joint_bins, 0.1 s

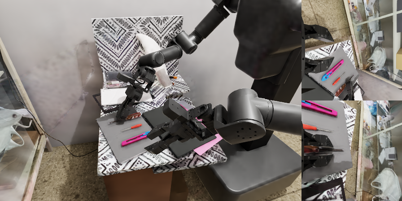R joints -38 -16 34 -67 -57 44 -24, 640 -108 97, 60 19 -78, 12 -98 -14, 22. L joints -36 53 -39 -99 69 46 8, 578 193 202, 61 -37 -70, -43 -90 9, 50. Camera 715 617 708, -26 -77 -58, -95 32 0

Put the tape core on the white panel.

128 124 122 114 120 139 118 57 128 128 128 128 128 128 128 118
